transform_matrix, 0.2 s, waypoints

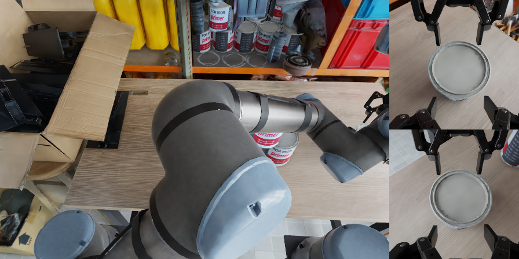R 409 -544 98, -38 32 -87, 65 76 0, 76. L 324 -472 98, 38 -32 -87, -65 -76 0, 76. Camera -109 4 754, 60 6 -80, 6 -100 -3
right matrix: -0.661 0.649 -0.377 0.409 0.563 0.761 0.324 -0.544 0.497 0.002 -0.868 0.098; gripper: 0.076
left matrix: 0.660 -0.648 0.380 0.324 -0.563 -0.761 -0.321 -0.472 0.497 -0.002 -0.868 0.098; gripper: 0.076

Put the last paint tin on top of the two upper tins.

right matrix: -0.660 0.649 -0.378 0.402 0.563 0.761 0.323 -0.538 0.497 0.001 -0.868 0.085
left matrix: 0.660 -0.648 0.381 0.331 -0.562 -0.762 -0.322 -0.478 0.499 -0.001 -0.867 0.085
